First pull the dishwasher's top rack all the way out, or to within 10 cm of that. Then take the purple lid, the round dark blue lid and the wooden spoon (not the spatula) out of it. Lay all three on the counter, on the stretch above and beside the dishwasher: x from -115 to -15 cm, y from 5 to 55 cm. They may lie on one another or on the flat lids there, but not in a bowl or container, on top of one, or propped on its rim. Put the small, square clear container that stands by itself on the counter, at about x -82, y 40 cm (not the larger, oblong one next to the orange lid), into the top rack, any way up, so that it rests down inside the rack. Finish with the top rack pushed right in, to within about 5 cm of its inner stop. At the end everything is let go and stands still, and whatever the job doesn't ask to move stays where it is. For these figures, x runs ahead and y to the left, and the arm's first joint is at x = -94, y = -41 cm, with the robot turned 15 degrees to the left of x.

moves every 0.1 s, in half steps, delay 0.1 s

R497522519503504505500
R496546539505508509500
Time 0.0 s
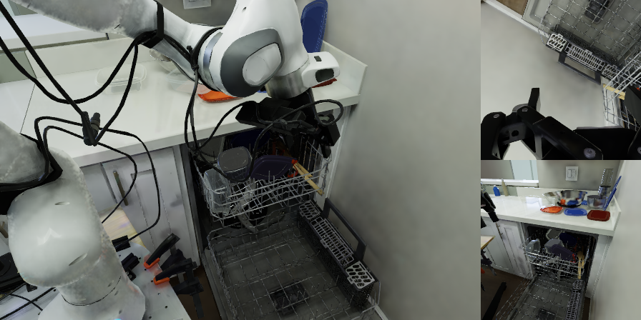C540 R537606382534594505427522565088e420506320

R495548543507508511500
R497560560510512513493
R498566568511514515493
R500568578511516517493
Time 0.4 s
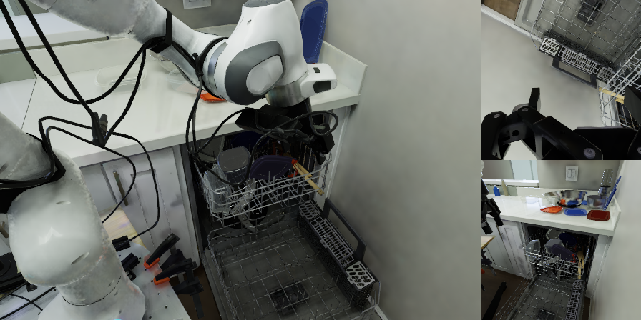C540 R535614386529596506429518568084e425505323

R504550566510512513500
R508552569510512513500
R508554572511514515500
R505562578513516516500
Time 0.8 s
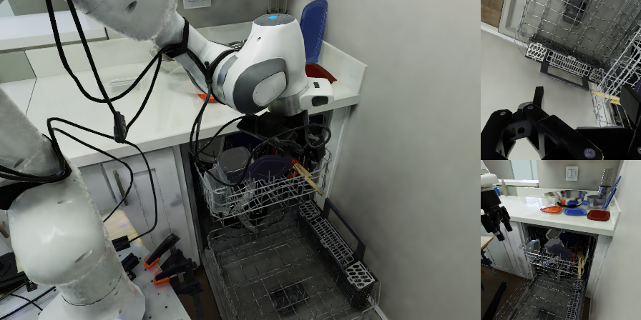C540 R534623393522597508431510572081e433505329

R506548565510512513500
R506554568510512513491
R505556572510514513491
R504564579511516515492
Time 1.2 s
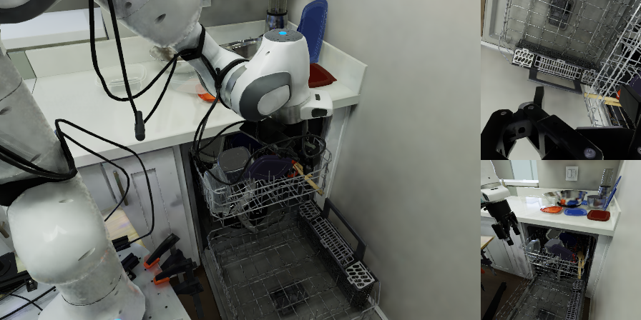C540 R533632401516598511435502576076e441507336

R506550568508512512500
R506554570510514513500
R507558573511514515500
R504564579513516516500
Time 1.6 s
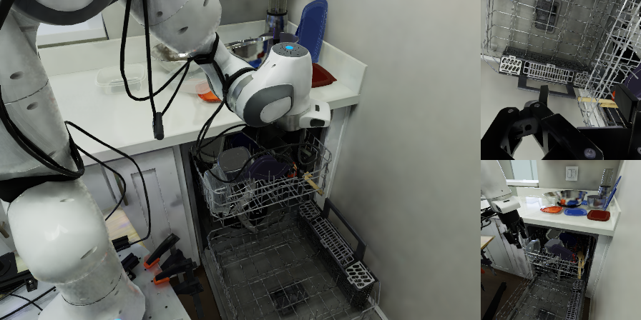C540 R532640408510599513440495580072e448509343

R507550566511512512500
R508556569510510513492
R506558570510510513492
R505564578511512515493
